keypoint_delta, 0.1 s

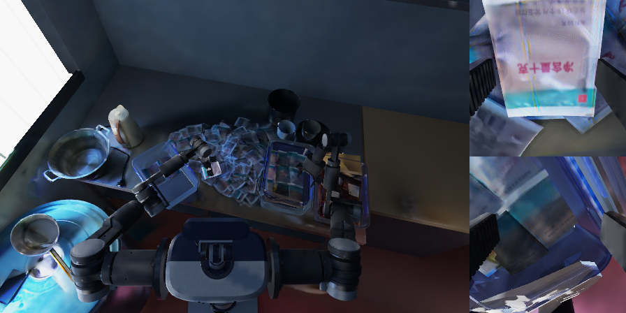R 387 1205 584, -2 100 -7, 69 -3 -72, 74. L -108 1369 734, 15 99 8, 27 4 -96, 72. Camera 1410, 2 86 52, 100 -2 0

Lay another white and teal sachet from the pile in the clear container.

R502501499500500500500499500 L504514500502500496499500505
